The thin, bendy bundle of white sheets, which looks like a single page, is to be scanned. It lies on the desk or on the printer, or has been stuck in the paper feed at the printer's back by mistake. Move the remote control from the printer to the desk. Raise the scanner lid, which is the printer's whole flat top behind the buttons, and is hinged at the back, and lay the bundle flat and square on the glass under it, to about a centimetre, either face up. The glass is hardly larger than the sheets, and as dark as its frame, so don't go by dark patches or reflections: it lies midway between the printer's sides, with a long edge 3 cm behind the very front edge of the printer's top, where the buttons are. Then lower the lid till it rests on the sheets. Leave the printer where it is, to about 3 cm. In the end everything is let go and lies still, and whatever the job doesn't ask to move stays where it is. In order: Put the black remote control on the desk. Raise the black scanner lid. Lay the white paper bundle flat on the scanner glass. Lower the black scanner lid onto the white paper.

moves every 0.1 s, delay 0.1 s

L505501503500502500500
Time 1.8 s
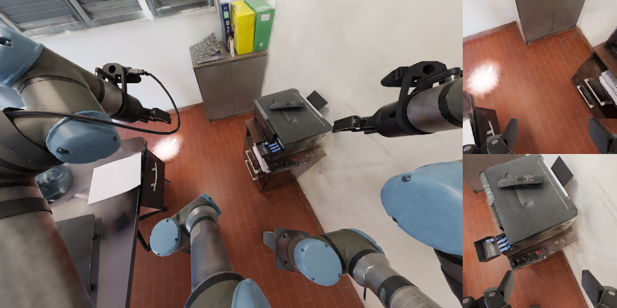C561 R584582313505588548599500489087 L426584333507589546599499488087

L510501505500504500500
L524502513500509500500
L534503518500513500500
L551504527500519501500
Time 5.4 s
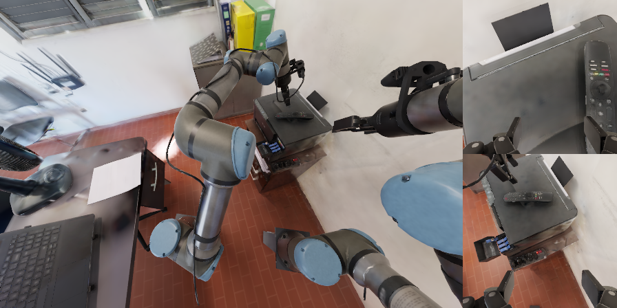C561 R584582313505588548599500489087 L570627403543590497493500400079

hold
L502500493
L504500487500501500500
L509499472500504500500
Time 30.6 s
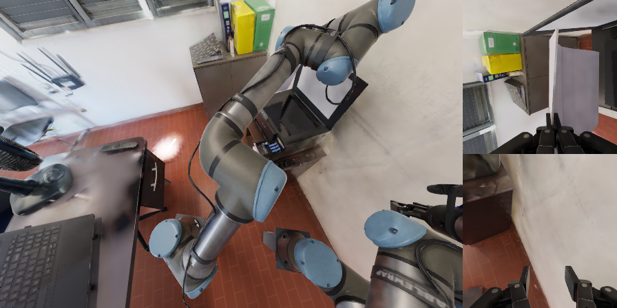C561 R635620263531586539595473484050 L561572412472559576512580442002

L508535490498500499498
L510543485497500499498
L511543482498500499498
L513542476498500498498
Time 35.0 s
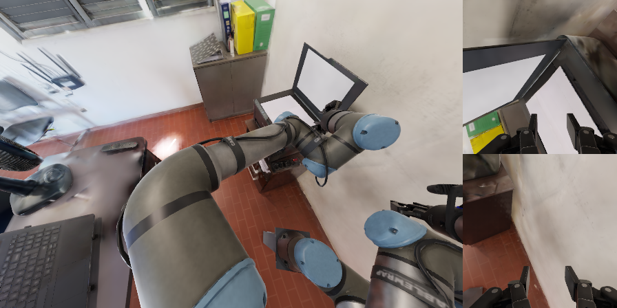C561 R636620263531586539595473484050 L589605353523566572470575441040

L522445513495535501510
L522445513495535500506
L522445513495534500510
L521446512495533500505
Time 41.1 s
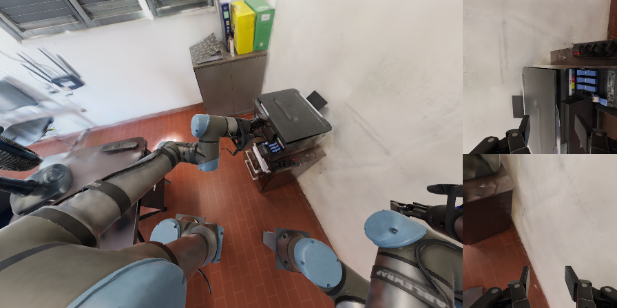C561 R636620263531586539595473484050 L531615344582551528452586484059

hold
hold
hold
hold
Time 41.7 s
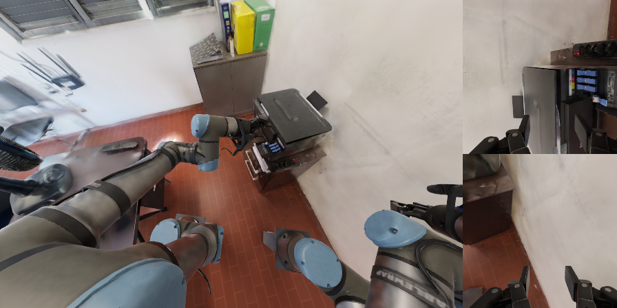C561 R636620263531586539595473484050 L531615344582551528452586484059

done
